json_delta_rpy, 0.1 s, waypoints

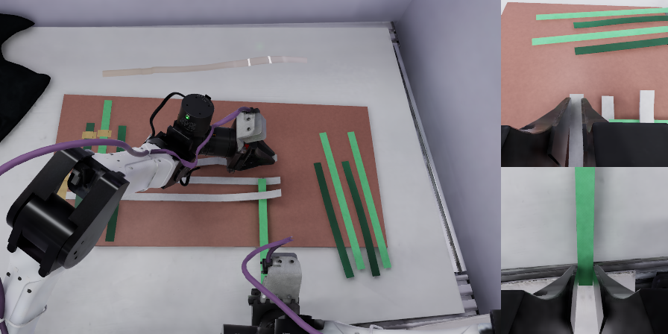R 59 -120 41, 43 -2 -90, -3 -100 1, 15. L 381 -142 52, -3 -98 -19, -100 2 3, 14. Camera 18 -1 847, 39 -12 -91, -4 -99 11

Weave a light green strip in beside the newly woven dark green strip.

{"right": {"position": {"x": -0.3, "y": -0.9, "z": -0.2}, "rotation": {"roll": 0.0, "pitch": -0.1, "yaw": 0.3}, "grip": 0.09}, "left": {"position": {"x": 0.5, "y": 1.8, "z": 28.5}, "rotation": {"roll": -6.3, "pitch": -0.5, "yaw": 0.2}, "grip": 0.00}}
